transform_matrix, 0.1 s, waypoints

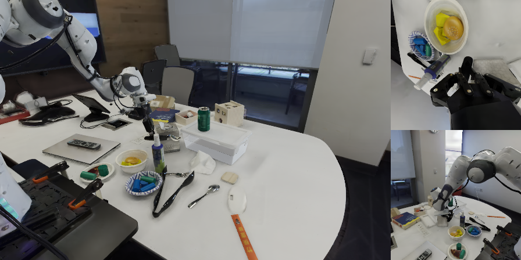R 625 44 121, -11 -40 -91, 78 54 -32, 31. Camera -72 -651 614, 76 48 -43, 53 -85 -2
matrix: -0.622 0.776 -0.105 0.625 0.742 0.541 -0.396 0.044 -0.250 -0.324 -0.912 0.121; gripper: 0.031

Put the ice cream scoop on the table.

matrix: -0.697 0.711 -0.095 0.590 0.687 0.623 -0.374 0.018 -0.207 -0.326 -0.923 0.223; gripper: 0.000
